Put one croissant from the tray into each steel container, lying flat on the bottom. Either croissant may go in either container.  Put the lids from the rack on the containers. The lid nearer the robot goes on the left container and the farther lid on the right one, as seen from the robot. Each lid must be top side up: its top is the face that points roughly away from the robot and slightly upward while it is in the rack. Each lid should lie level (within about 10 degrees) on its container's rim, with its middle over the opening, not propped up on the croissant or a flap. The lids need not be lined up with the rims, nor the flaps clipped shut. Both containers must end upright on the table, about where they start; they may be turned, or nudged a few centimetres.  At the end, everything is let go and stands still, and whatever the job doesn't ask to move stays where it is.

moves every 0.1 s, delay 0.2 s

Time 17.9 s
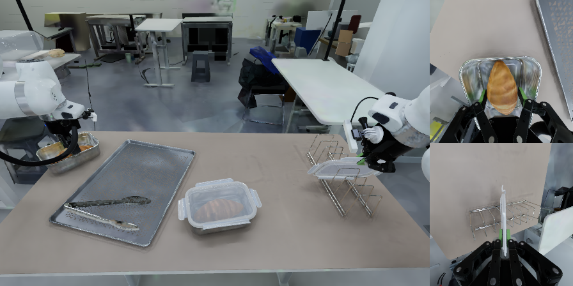C536 R610601370503589545500455589009e636519229 L370638410500600500574500433078e401520307

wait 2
R500493500 L500492500
R500485500 L500484500
R500467500 L500467500
R499455500 L500456500
R498447500500499501491 L500443499498500498500
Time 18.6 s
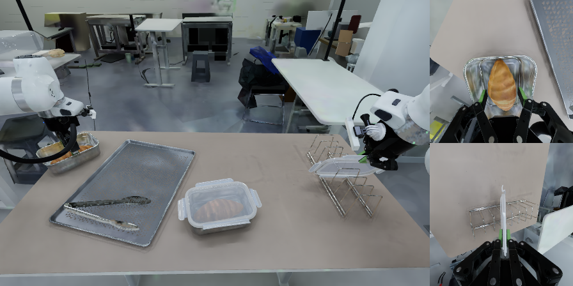C536 R610596370504589546500454589009e637521227 L370632410500600500574500433078e401518304

R496448501500498501491 L500437498496501496500
R483460501502495500491 L499433499494502495500
R470470500504493500491 L501433501494502494500
R449488499506491501491 L510442497493502494500
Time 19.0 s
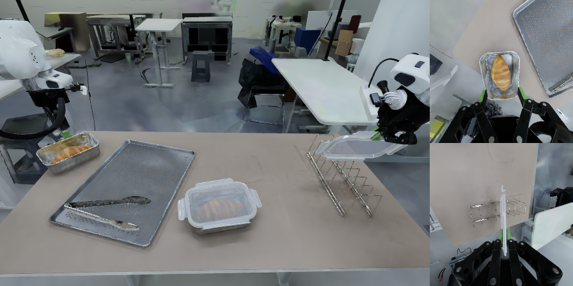C536 R608575370502588547497453588009e641524225 L370606410504600497573495432078e400515299

R439497500507490502491 L518451493493502493500
R431504500507489502491 L537473484493503493500
R433503501508489502491 L550487477493503492500
R434501502509488502491 L560499470492502492500
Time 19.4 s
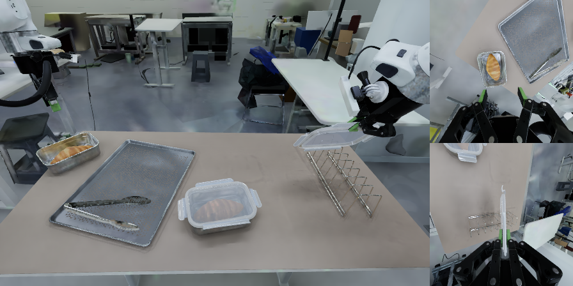C536 R584573369493583555485445582009e643523228 L378585406513598487570481431078e400515299

R433503502509487503491 L561500469492502493500
R432504502509487504491 L561501468493502493500
R433504502509487504491 L562502469493502493500
R433506501508488504491 L561502468493502493500
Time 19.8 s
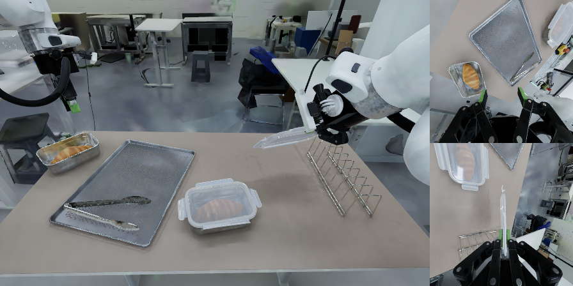C536 R559574369481577561474436572009e640519234 L400584395522595476565468431078e402512294

R433508501508488504491 L560502469493502493500
R432510502508488505491 L562503469493501493500
R434512503507489505491 L561504469493501494500
R437514503506490505491 L559505469494501495500
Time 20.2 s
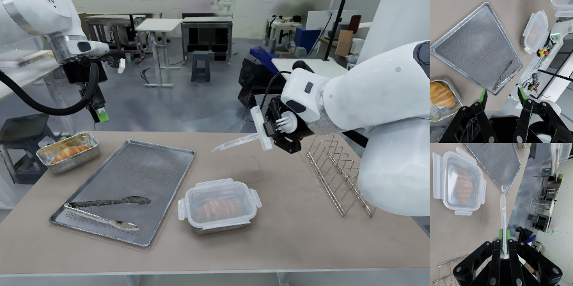C536 R528578367462566565465425557009e626510246 L430585381531589465558453433078e405510287

R444511503506492504491 L559505470495501495500
R464508503504495503491 L534504484498500497500
R469507502502497502491 L524504489498500498500
R464509499502496502491 L526503487498500498500
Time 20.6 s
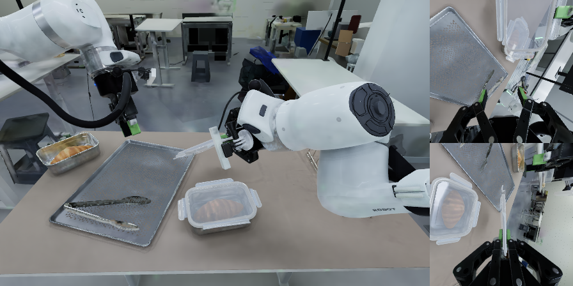C536 R507584368451560564463420547009e604506253 L452588369535584458554446436078e408509284

R468508500502497502491 L530503485498501498500
R480505502 L520502491
R491499501 L505499498
R495496500 L502500500
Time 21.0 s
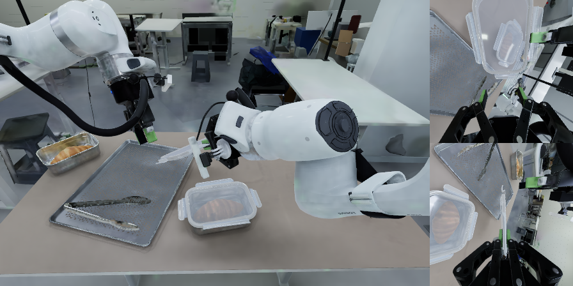C536 R497588367448558563463418544009e591507253 L461589365536583456553444436078e409508282

R498497502
R498498501
R498497501
R498497500
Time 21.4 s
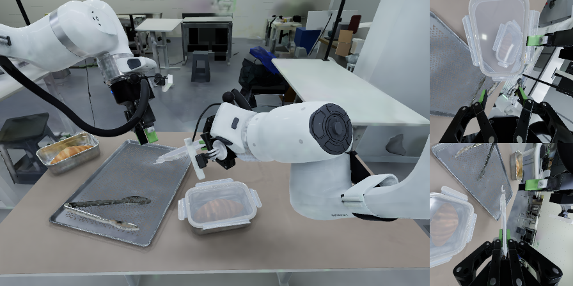C536 R496588367448558563463418544009e589508253 L461589365536583456553444436078e409508282

R499498500
hold
hold
hold
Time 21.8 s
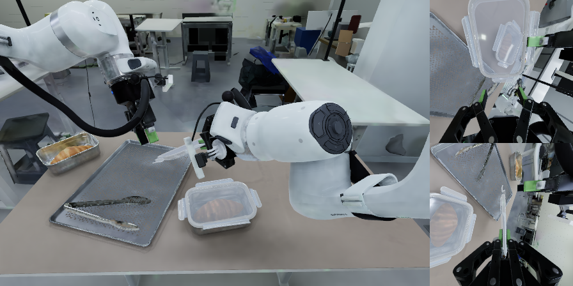C536 R496587367448557563463418544009e589508253 L461589365536582456552443436078e409508282

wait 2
L502504497499500499500
L504509494
L507517490499500498500
L509520488499500498500
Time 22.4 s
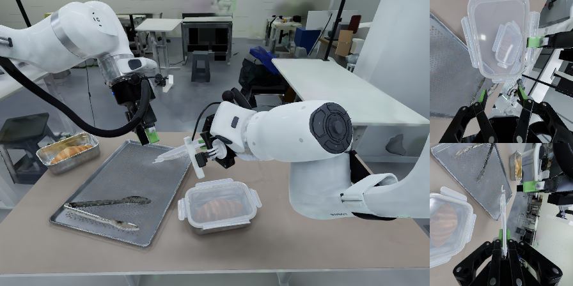C536 R496587367448557563463418544009e589508253 L462590364537582455552442437078e409508282

L509520487
L507517489
L506512492
L504509493
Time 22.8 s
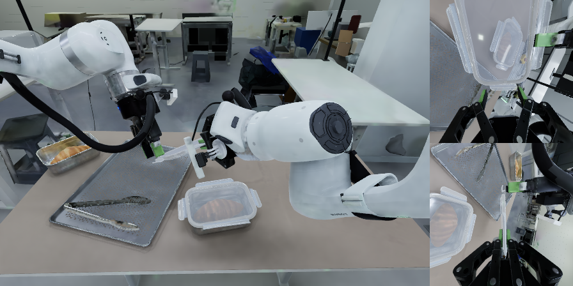C536 R496587367448557563463418544009e589508253 L466598360538580454551440438078e409508281

L503505498
L504502500
L503500502501500500460
L503500502500500500460
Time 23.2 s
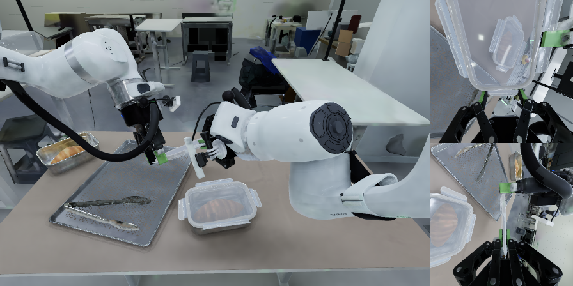C536 R496587367448557563463418544009e589508253 L467601359538580455551441438078e409508281

L501501502500500500460
L501501501500500500460
R498499499 L501500501500500500460
R498499499 L501500501500500500460
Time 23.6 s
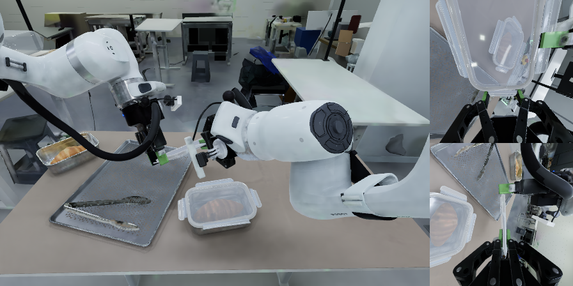C536 R496587367448557563463418544009e589508253 L468601359538580454551441438068e410508281

R498499499
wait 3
R498500499500499500522
R498500499500499500522
R499500499500500500521
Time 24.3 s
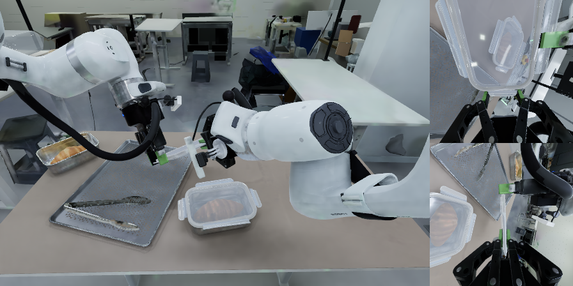C536 R496587367448557563463418544009e589508253 L468601359538580454551440438068e410508281

R504502503500501499514
R503501502500500500505
hold
hold
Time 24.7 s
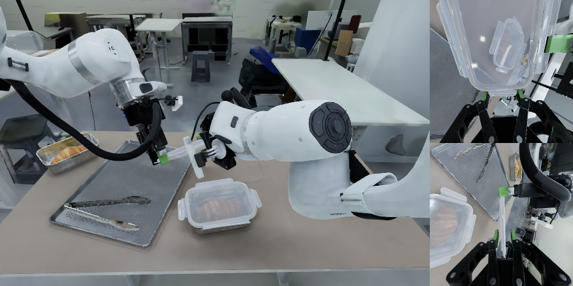C536 R495587367448557563463418544030e589508254 L468601359538580455551441438068e410508282

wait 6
R500500500
R503496495
R507492491
R514484484
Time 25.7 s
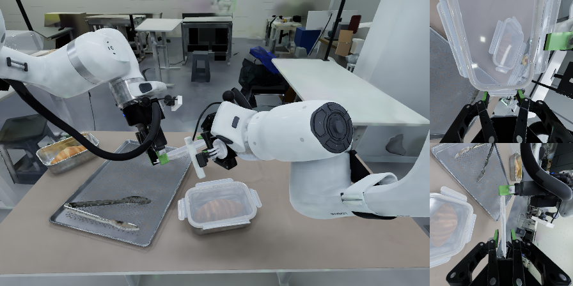C536 R496586367447557563463418543030e592507253 L468601359538580454551440438068e410508282

R517479481
R513484485
R508479490500501500527 L493500502501500500490
R505481496500501500527 L493500502
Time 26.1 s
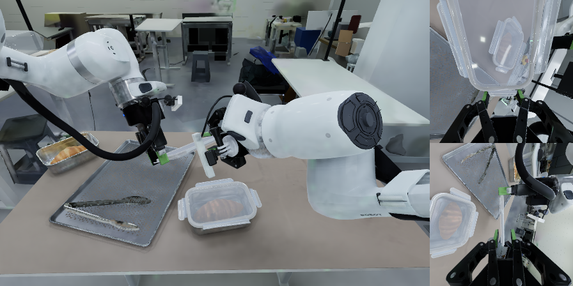C536 R501580360447557563463418543030e605506251 L468601359538580454551440438068e409508281

R507466493499501500525 L488501503
R507464492499500500535 L473501507502499502490
R507461492499500500527 L454501513504499504490
R504475495500500499525 L440500516506498504490
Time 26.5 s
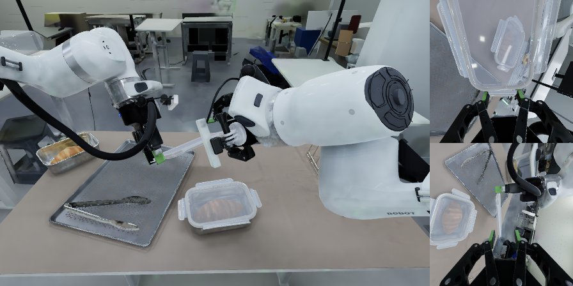C536 R502570359447557563463418544053e616506250 L464601360538581456551442437068e409508281

R502487498500500499517 L439501515507498505490
R501495500499500500508 L437503516508498506490
R501497500 L436504517509497507490
L437505517509497507490
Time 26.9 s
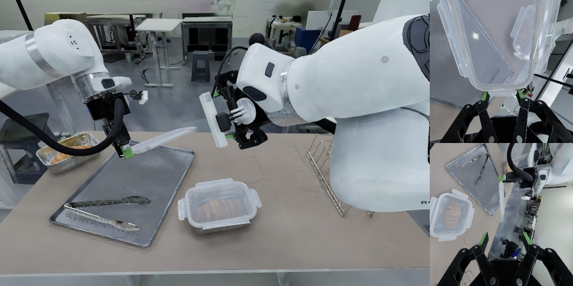C536 R504560357448557563463418544082e627508251 L436601367533588466558453434068e405507277

L437506517510497507490
L437507517510497508490
L437508517510497508490
L438511517509497508490
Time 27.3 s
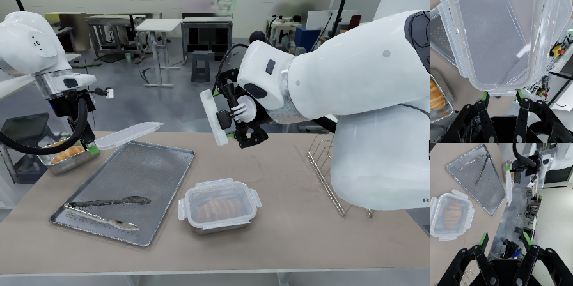C536 R504560357448558563463418544082e627508251 L409603375524595480566469431068e402507273

L438514518509497507490
L439517518508498507490
L439519518508498507490
L441521518507498507490
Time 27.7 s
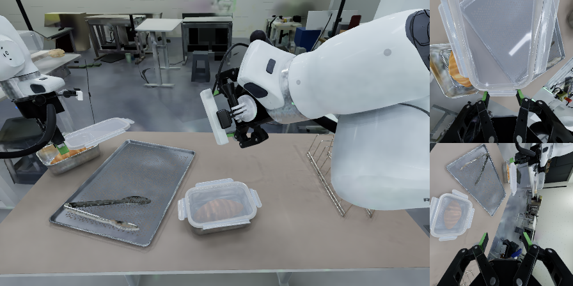C536 R504560357448558563463418544082e627508251 L382608381514599494571485431068e399507274

L443521517506498506490
L453519514504498504490
L462515513503499503490
L478509510
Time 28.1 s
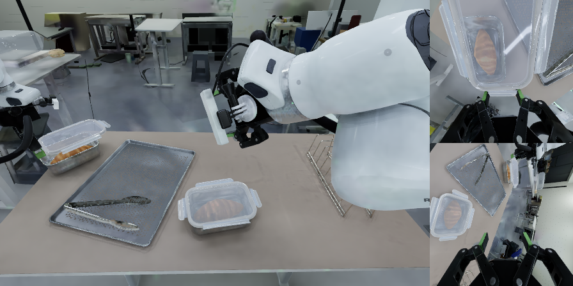C536 R504560357448558563463418544082e627508251 L359617387506600503574498433068e397508280

L485506507501500501490
L494502504
L498501502
hold
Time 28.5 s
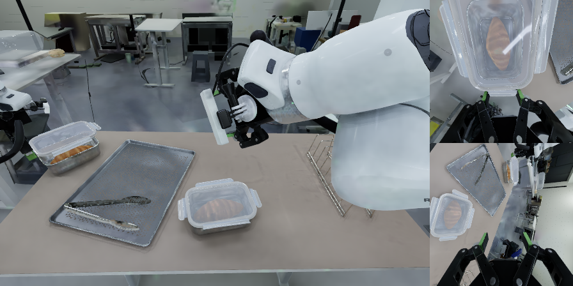C536 R504560357448558563463418544082e627508251 L352619389504600505574500433068e396509285

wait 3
L499507501
L499513501499499501490
L499519500
L500519500498499502490
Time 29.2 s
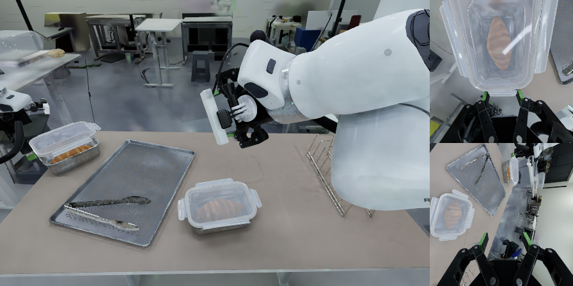C536 R504560357448558563463418544082e627508251 L352622389504600504575500433068e396510286

L499516500
L499514501
L499511501
L500511500
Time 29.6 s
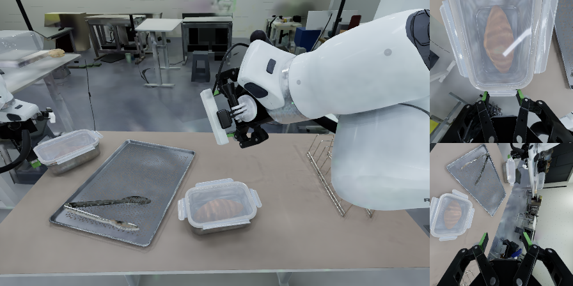C536 R504560357448558563463418544082e627508251 L351629389502600502575500434068e396511290

L500506500
L500505500
L500505499500500500515
L500505499500500500515
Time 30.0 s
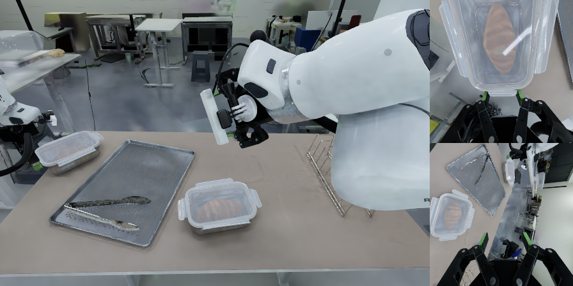C536 R504560357448558563463418544082e627508251 L351631389502600503575500434068e396512291

L500505499500500500515
L500503500500500500509
hold
hold
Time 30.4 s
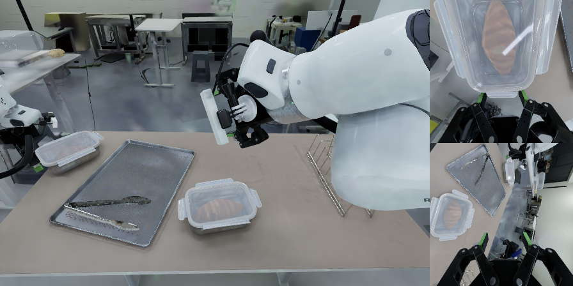C536 R504560357448558563463418544082e627508251 L351632389502600503575500434083e396512292

hold
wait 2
L500492500
L500485500
L499467499
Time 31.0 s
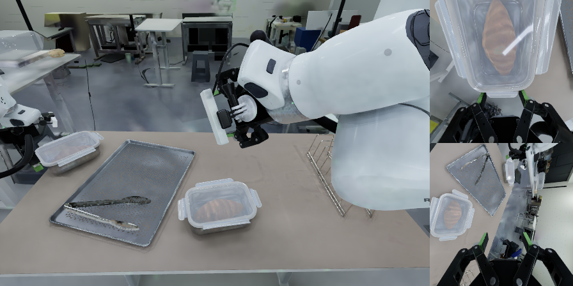C536 R504560357448558563463418544082e627508251 L352631389503600503575500434083e396511290

L498457498
L499453498
L499459498
L499474500
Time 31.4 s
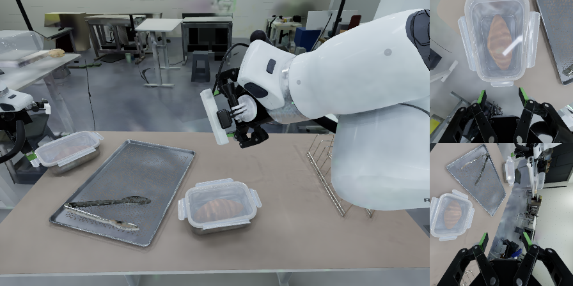C536 R504560357448558563463418544082e627508251 L351615389503600503575500434083e396509285

L500484500
L500495500
hold
hold
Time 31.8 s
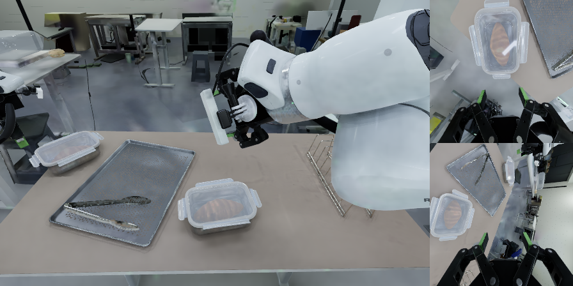C536 R504560357448558563463418544082e627508251 L351607389503600503575500434083e396508281

hold
hold
hold
hold
hold
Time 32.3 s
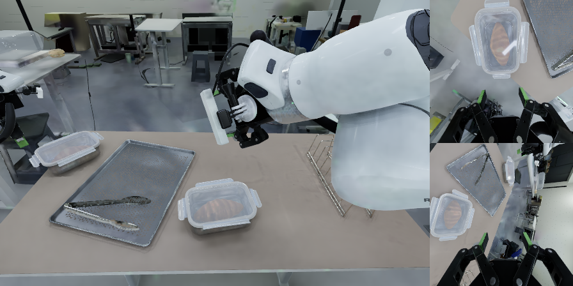C536 R504560357448558563463418544082e627508251 L351607389503600503575500434083e396508281

hold
hold
hold
hold
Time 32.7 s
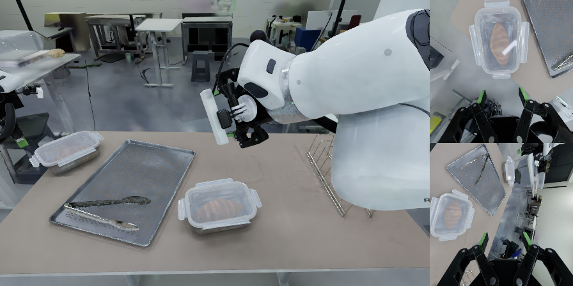C536 R504560357448558563463418544082e627508251 L351607389502600502575500434083e396508281

hold
hold
hold
hold
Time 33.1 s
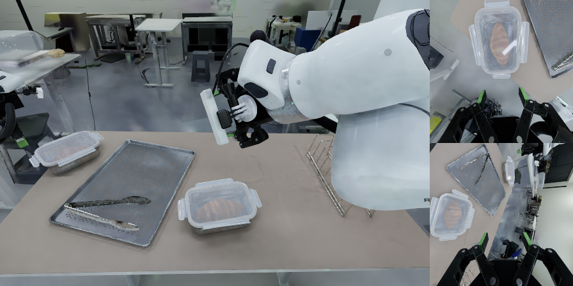C536 R504560357448558563463418544082e627508251 L351607389502600502575500434083e396508281

done
